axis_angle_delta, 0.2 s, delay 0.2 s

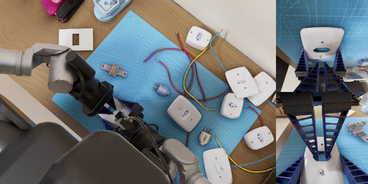R 197 138 10, 1 91 -42, 100 -1 0, 84. L 196 132 46, 4 -49 -87, 100 5 1, 14. Camera 152 -17 1127, 14 11 -98, 64 -77 0

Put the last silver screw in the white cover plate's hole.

right position: 0.0 0.0 0.0; gripper: 6.9
left position: -0.2 -0.9 -0.6; rotation: -0.66 0.75 0.04 0.7; gripper: 1.4
